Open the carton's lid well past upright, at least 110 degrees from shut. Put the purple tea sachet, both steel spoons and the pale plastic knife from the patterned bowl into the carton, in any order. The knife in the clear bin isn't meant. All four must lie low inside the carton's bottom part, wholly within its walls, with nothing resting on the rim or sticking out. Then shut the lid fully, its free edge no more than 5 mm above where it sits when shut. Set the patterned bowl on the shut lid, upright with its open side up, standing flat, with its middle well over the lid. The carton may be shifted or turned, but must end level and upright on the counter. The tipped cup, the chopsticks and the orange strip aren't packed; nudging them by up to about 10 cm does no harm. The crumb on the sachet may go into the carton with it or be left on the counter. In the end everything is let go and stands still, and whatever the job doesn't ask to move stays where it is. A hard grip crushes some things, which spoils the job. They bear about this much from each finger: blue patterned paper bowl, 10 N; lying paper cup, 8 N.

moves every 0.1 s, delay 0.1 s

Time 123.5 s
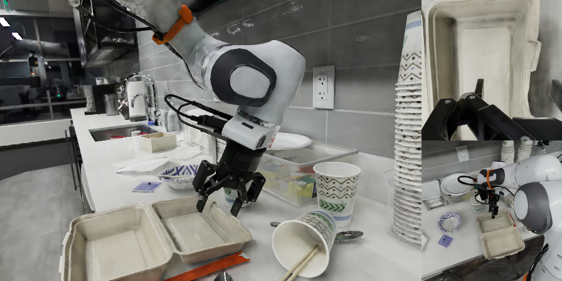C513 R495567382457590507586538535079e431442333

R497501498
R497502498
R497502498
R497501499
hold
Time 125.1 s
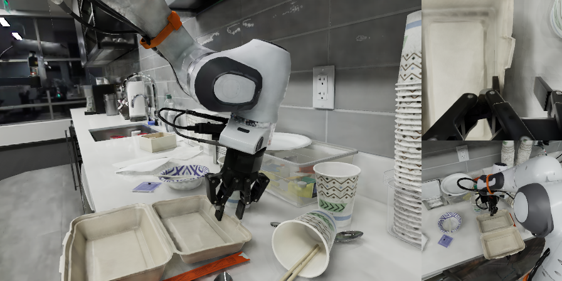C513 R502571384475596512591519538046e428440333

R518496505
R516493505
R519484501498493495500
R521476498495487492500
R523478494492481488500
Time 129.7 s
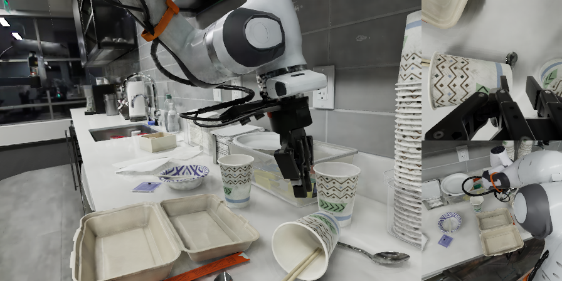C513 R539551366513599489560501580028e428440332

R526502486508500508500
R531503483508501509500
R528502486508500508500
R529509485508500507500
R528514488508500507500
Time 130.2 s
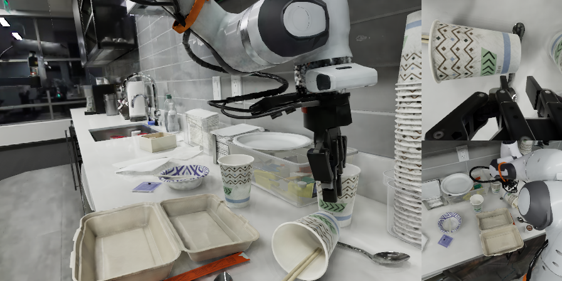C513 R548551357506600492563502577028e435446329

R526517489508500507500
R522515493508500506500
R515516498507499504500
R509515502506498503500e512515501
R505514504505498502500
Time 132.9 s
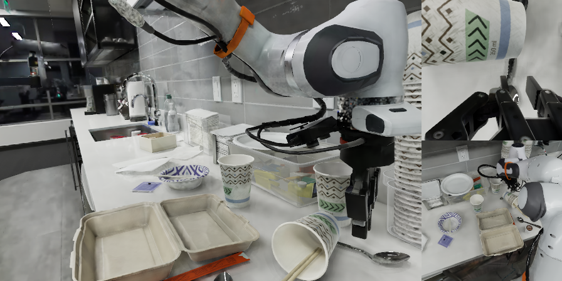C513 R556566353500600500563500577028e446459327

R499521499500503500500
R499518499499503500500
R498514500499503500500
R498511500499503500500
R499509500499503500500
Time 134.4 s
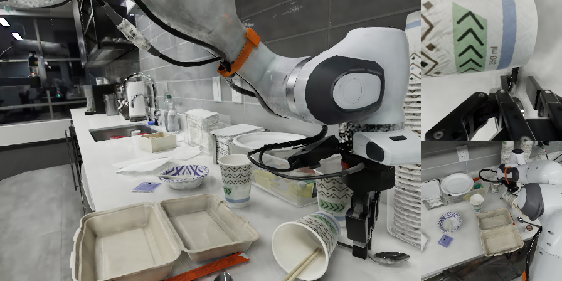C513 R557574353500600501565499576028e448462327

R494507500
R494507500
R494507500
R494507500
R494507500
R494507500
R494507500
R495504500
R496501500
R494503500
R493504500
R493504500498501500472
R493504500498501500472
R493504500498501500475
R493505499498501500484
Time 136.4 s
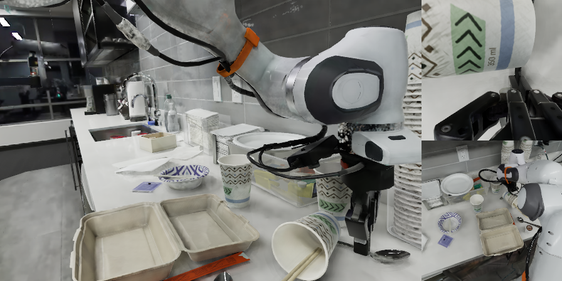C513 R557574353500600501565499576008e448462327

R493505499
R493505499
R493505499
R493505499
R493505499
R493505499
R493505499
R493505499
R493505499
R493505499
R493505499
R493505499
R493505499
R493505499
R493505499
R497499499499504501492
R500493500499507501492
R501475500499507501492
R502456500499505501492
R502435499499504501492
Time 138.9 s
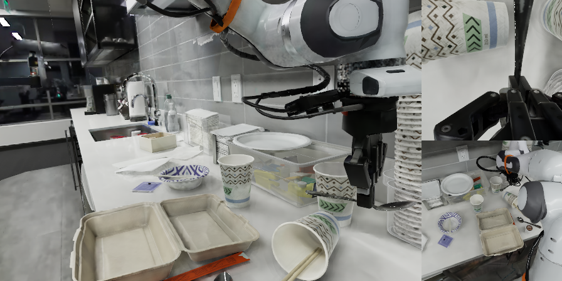C513 R555549354502600499571499570008e440451328

R435485493501505503492
R447491493501504501492
R449492493501504500492
R448491494501504500492
R444490495501505500492
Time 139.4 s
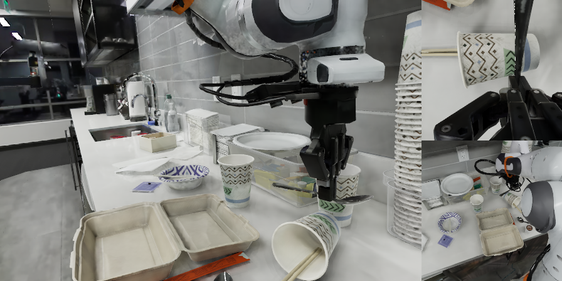C513 R538548352499600499574501567008e428439328

R453489496501504499492
R452488496500504499492
R450488496500504499492
R446489496501504499492
R455489496501504499492
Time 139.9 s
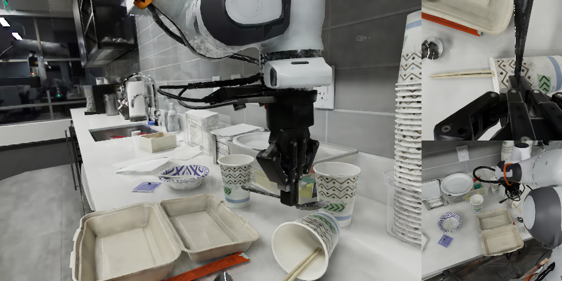C513 R521548351498600499577502563008e416432329

R454489495500504498492
R453489495500504498492
R449490496500504498492
R457490497500503498492
R456491498500503498492
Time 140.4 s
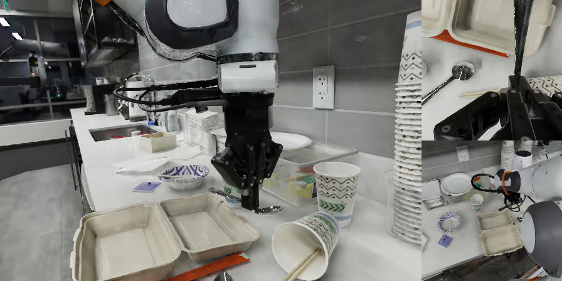C513 R506548349498600500580502560008e402426330

R454492500500504498492
R450494501500504498492
R459494501500503498492
R458495504499503498492
R457497508499503498492
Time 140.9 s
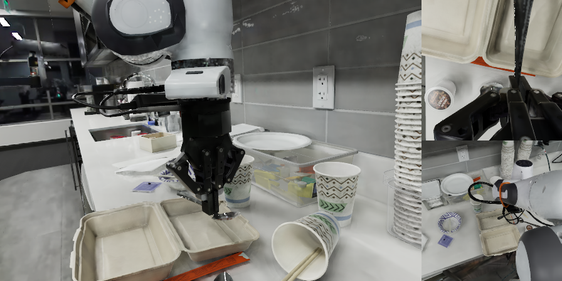C513 R491549349498600500582502557008e389424332

R453499512500504498492e453497503
R462498511500503498492e459498501
R462499512500503497492
R461500512500503497492
R457502514500504498492
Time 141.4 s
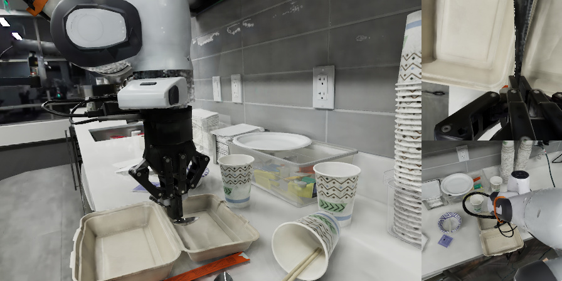C513 R476552353498600500584502554008e378423333

R465500511500503498492
R467506511500503497492
R469513512500503497492
R470517512499503498492
R479522509
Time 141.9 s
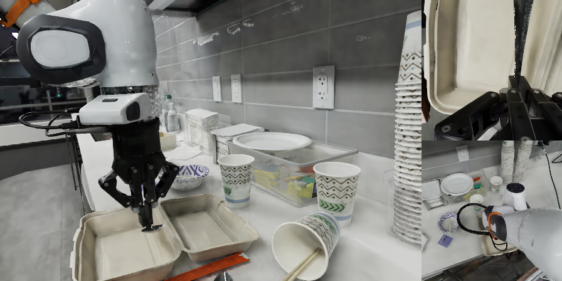C513 R463558357498600500586502550008e370423334

R488522507
R496521505
R499518506
R502516507
R503514507
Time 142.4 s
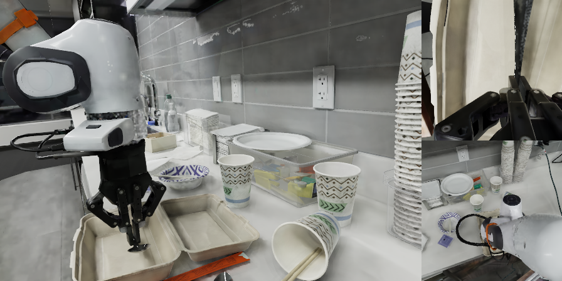C513 R459566357500600499587501549008e373423334

R504512506
R504510505
R504507504
R505506504
R505506503
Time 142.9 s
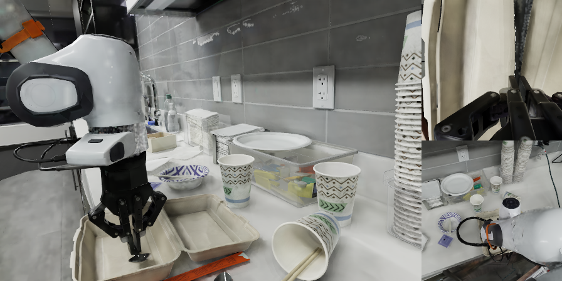C513 R458570358499600500587501549008e378423335

R505506502
R505505502
R505503502
R505500502499499499514
R505498502499499499514
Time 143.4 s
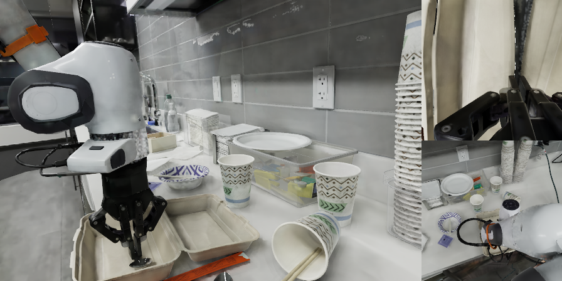C513 R458572358499600500587501549008e381423335

R505498501499499499514
R505498501499499500506
R504498501
R504497501
R502498501
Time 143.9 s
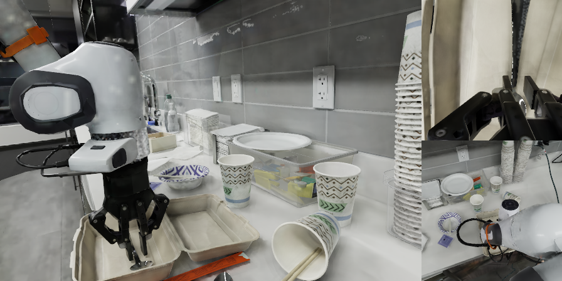C513 R459572358500600500587500549022e381423335

hold
hold
hold
hold
hold
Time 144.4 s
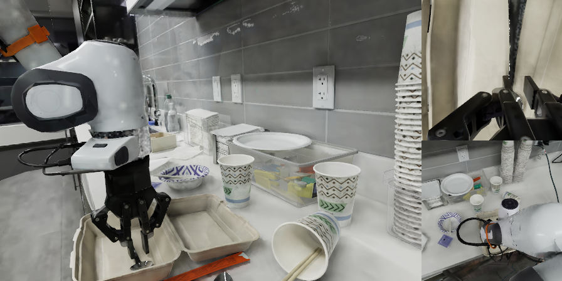C513 R460571359500600499587500550022e381423336

hold
hold
R503477498499505500500
R505453496497510499500
R516447488494516498500
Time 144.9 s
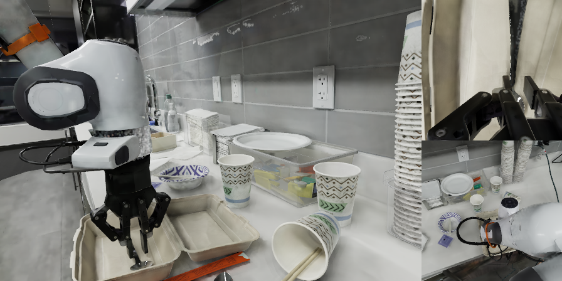C513 R460569359497600499589503546022e379423336

R524450480492520496500
R529466472491522496500
R532482469492523498500
R526493476494518499500
R529498478495518500500
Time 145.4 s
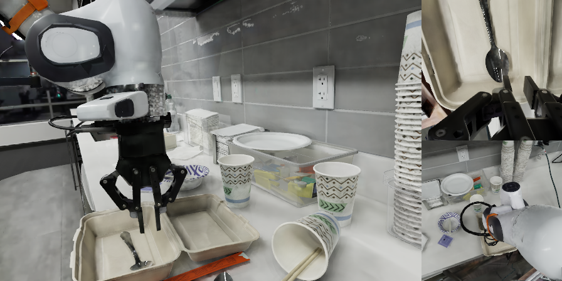C513 R470555348500599488598503521022e374423337

R532501479494519500500
R528501484495516501500
R531502484496517501500
R534502482496518501500
R530501486496515500500
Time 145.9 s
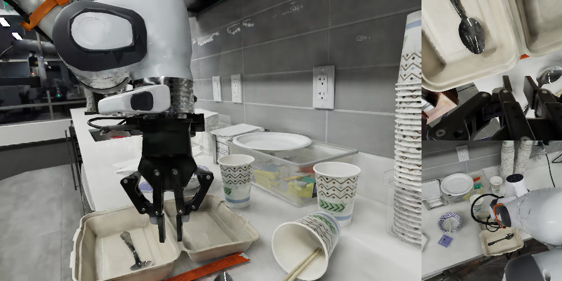C513 R480554338497598480600503497022e384423336

R531504485496517500500
R529506486496517500500
R526506489496515500500
R519512492498512501500
R513517496499510501500
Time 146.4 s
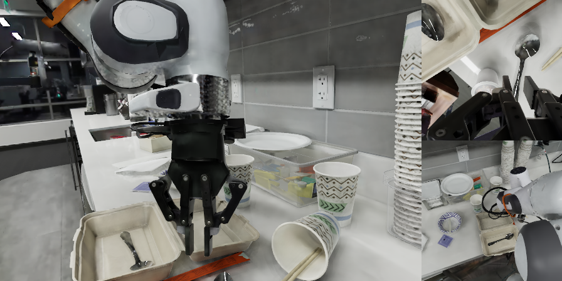C513 R490555330493596474597501476022e396425332

R508519498499508501500
R506518500499506501500
R504515501500504500500
R504512502500503500500
R504511501500503500500
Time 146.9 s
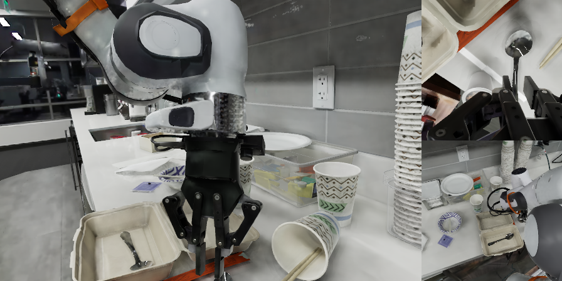C513 R492560327490596473595501467022e403426328

R504510501
R503511501500502500500
R503509502
R502507504
R502505505
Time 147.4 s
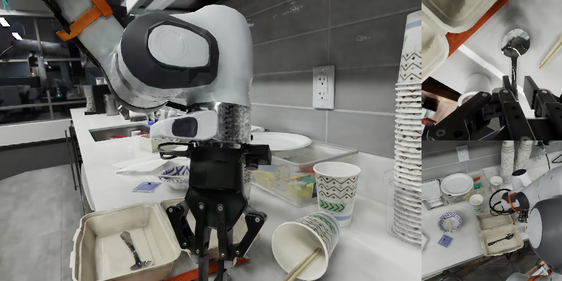C513 R492563325489595471593500464022e406427327

R502503506
R501503506
R501502506
R501502506
R501502506
R501502505
R501501504
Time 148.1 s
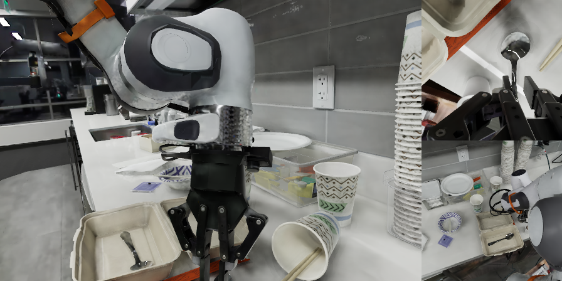C513 R493563326489595472594501465022e407428327

hold
hold
hold
hold
hold
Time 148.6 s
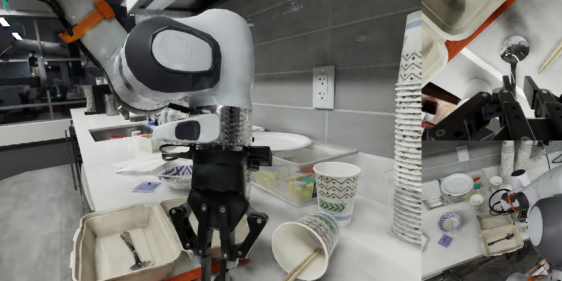C513 R493564327489595472594500465022e408428326

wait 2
R499506497
R499512494
R499517492500501500500
R499519490
R499517491
R499515492
R499512494
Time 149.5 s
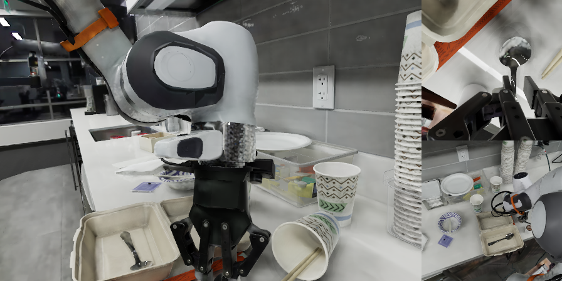C513 R493569324488596474593502464022e411429324

R499509494
R498509495
R497509496
R495509497
R495508497
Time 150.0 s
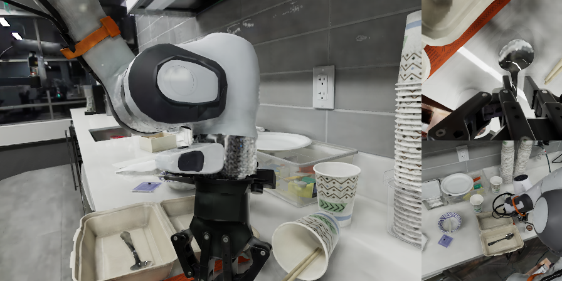C513 R493573324488596474593502464022e413430323

R496505497
R497503497
R497502497
R497502497
R497502497
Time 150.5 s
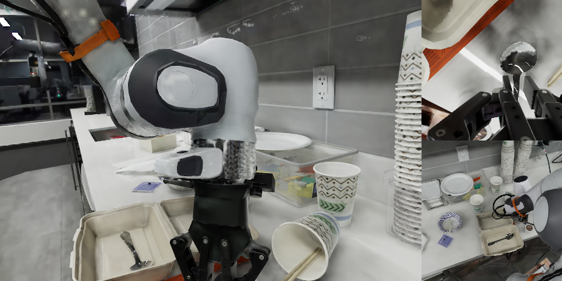C513 R493573324488596474593502464022e414431323

R497502498
R496502498
R496502498
R496502498
R496502498
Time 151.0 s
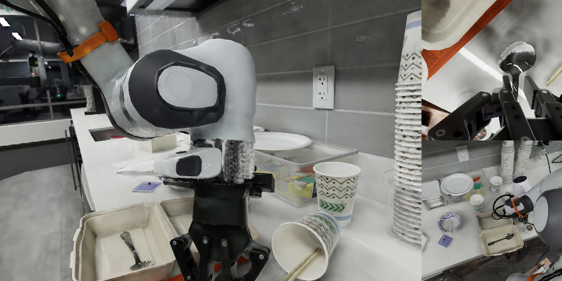C513 R493573323489595472593500464022e414431323

R496502498
R496502498
R496502498
R497502498
R498501498
R497503498
R495505498
R495505498500500500478
R495505499500500500478
R495503499500500500480
R495503499500500500490
R495501499500500500492
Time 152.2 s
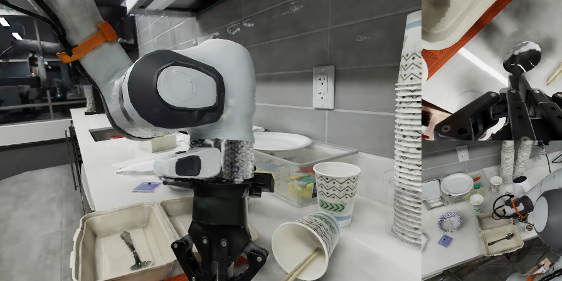C513 R493573323489595472593500464008e413431323

R495501499500500500492
R495501499500500500492
R495501499
R495501499
R495501499
R495501499
R496501499
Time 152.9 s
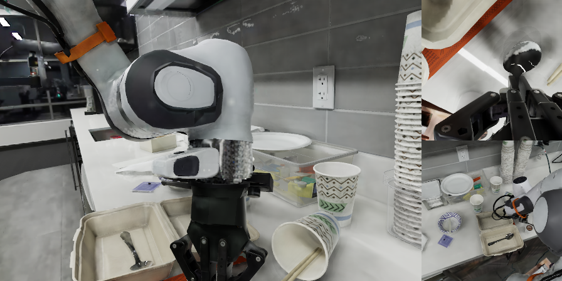C513 R492573323490596472593500464008e413430323

R497501500
R498501500
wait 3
R500494501
R500486501
R501465503501496501492
R502444505501492501492
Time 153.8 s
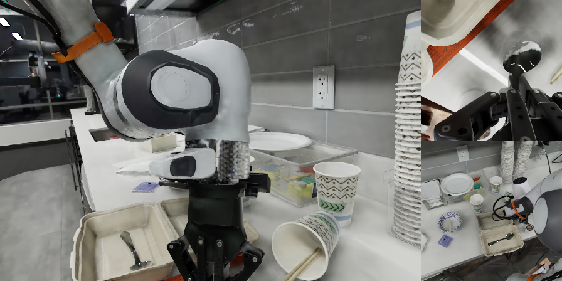C513 R491573323490596472593500464008e410429325

R494433513500484501492
R485429521499479500492
R472446529499478500492
R463464533499478500492
R458478533499479501492
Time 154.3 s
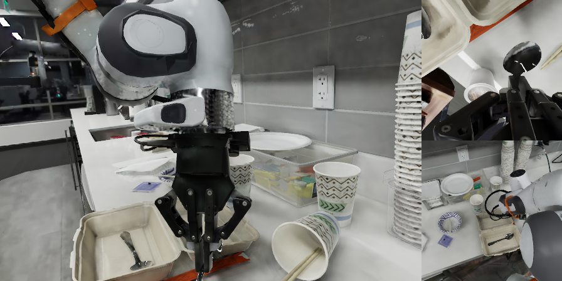C513 R485556332495595471599501486008e394425332

R469485524500484500492
R472487524501484500492
R473488526502483499492
R470489532502482499492
R477488527501485499492
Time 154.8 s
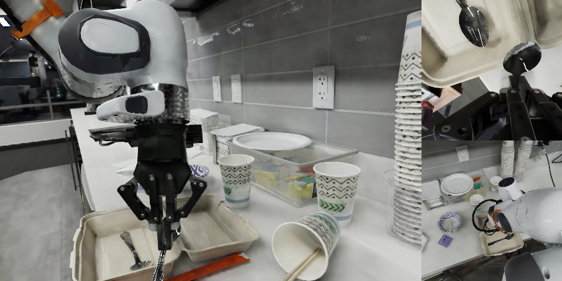C513 R474556340499595470600502503008e380423337

R476487528501484498492
R475487529501483498492
R471489533501481499492
R477489528501484499492
R476488529501484498492
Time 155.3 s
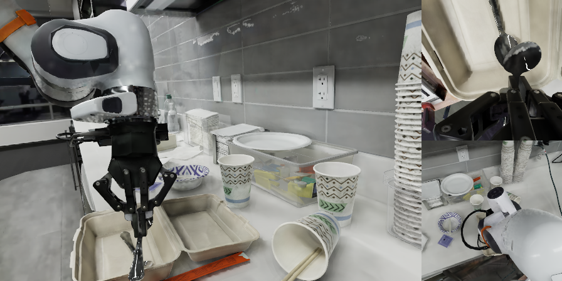C513 R462556350504595470598502520008e367424338

R475488530502483498492
R471489535502481499492
R478489529502484499492
R478496528501484499492
R477503529501483499492
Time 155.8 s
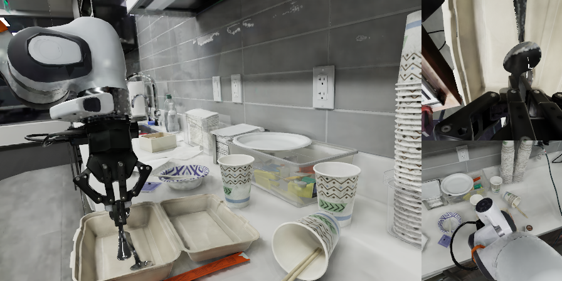C513 R452556358510595471593502536008e357426336

R481505526502485499492
R487516521502489500492
R493524516502493500492
R498527513502495500492
R501527512
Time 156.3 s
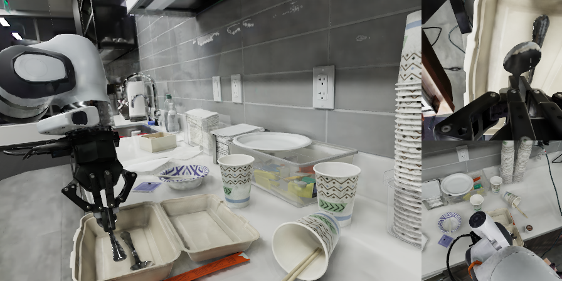C513 R446564363515595473588500547008e356426336

R505521511
R507515511
R508508511
R508503511e520497504
R508499511500499500514e514498502
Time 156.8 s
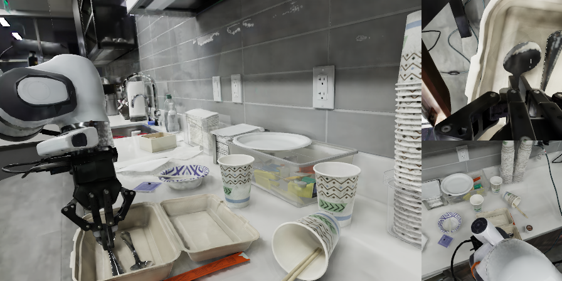C513 R445571363514596474588501548008e363425340

R509496512500499500513
R509493512501499500512
R510491512
R508469515501497500500
R506448518500493501500
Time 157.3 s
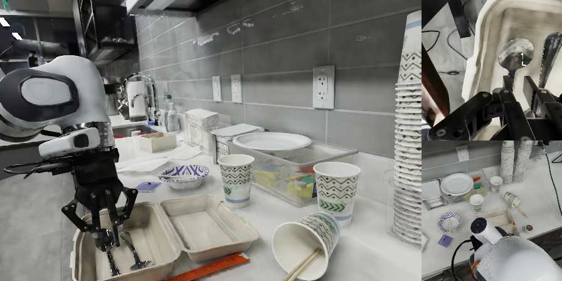C513 R446570364514596474588500548021e363425339

R503448532500489501512
R501455544501486500512
R497468551501484501509
R495481540500487503500
R495489541500488504510
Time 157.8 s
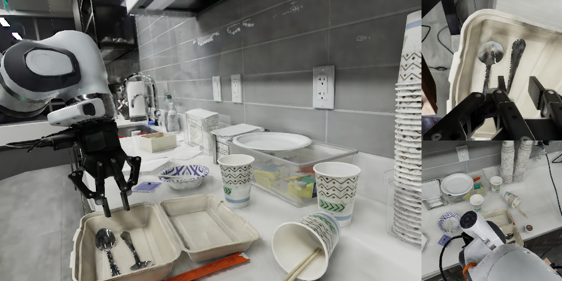C513 R447557376519595477581498559033e357426334

R495494546500488504510
R494496554500487505508
R495497547500489505500
R496498549500488505509
R497498550499487504509
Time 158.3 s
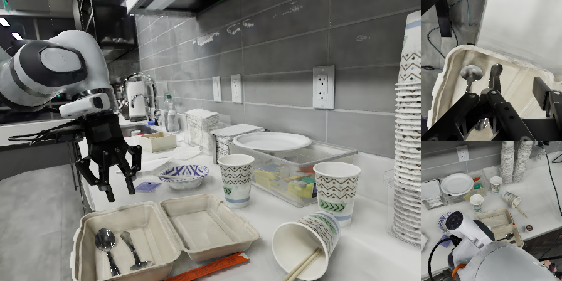C513 R446557389521596480574498568046e361425336

R498498555499486503507
R499498547499489503500
R500498548500490503511
R501498550500490503511
R500498555500489503508
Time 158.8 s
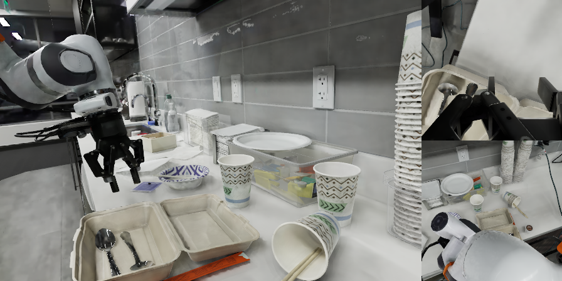C513 R444557404522596483562499578063e370424340

R500498547500491503500
R500499549500491503510
R500498550499491503509
R500498555499490503507
R500497547499492503500
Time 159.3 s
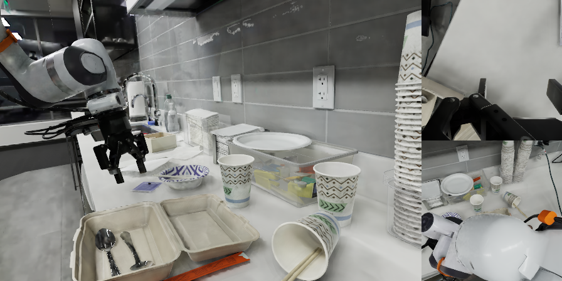C513 R444557422524596487550499587073e384425344

R500498549500492503516
R500498550500491503516
R499497552500490503513
R498497547499492503505
R500504539499493503500
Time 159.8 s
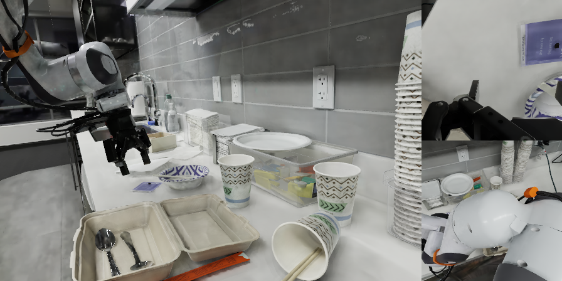C513 R443558436524597490539499592089e398428348

R502509532499494502500
R503512525499495501500
R504511521499496501500
R505508518499496501500
R505505517499497501500
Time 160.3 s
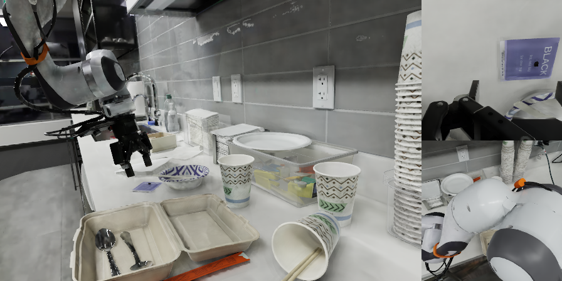C513 R444563441523597492533500594089e407432351

R505503516499497500500
R505502516
R505502515499497499500
R505501514
R505499512
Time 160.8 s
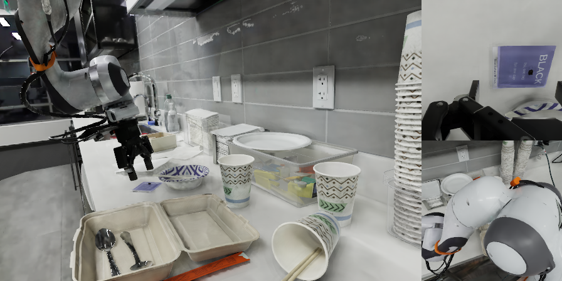C513 R444567444523597493530500595089e411434353

R505496511
R505494509
R505493508
R505493508
R505493508
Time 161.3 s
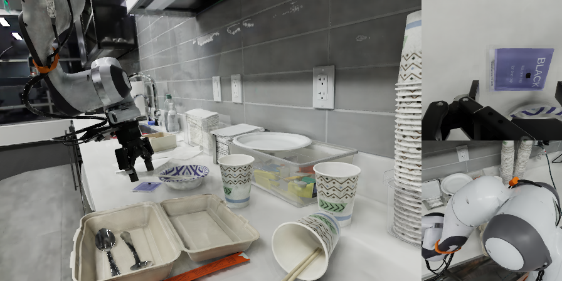C513 R444567445522597493529500596089e413435354

R504494507
R502497505
R501499502
hold
hold
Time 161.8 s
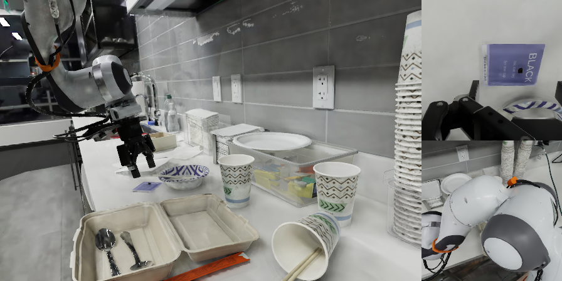C513 R445565447523597492530501596089e413435354

hold
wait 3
R502508499
R504515498
R504522498
R503524500
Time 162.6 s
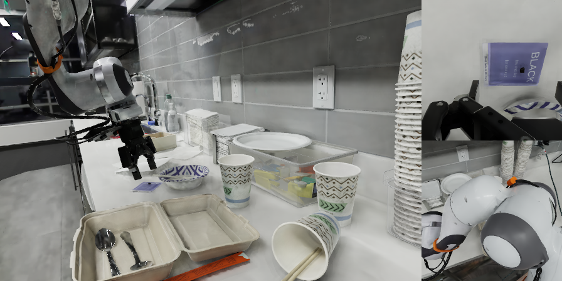C513 R447568446525597491530502595089e414437355

R502521502
R502517504503499502500
R502513505503499502500
R502510505
R500509504
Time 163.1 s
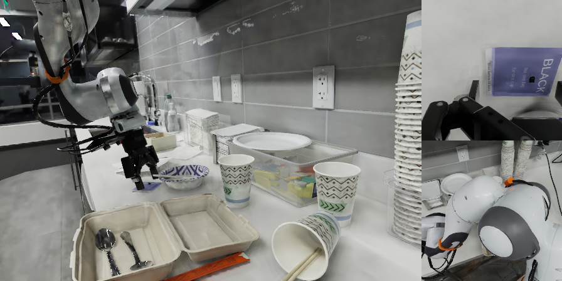C513 R448575444524597490529502596089e418440357

R498510504
R497510503
R497508503
R497505503
R497505503
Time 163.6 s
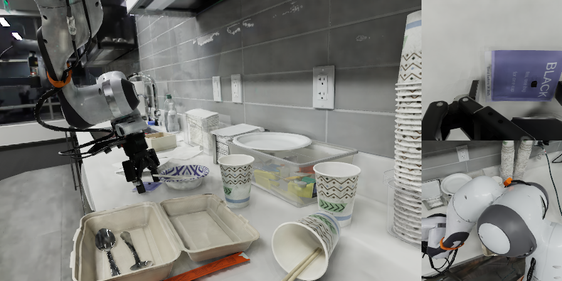C513 R448576445524597491529502596089e419440357

R497505502
R497505502
R497505502
R497505501
R496505501
R496505501
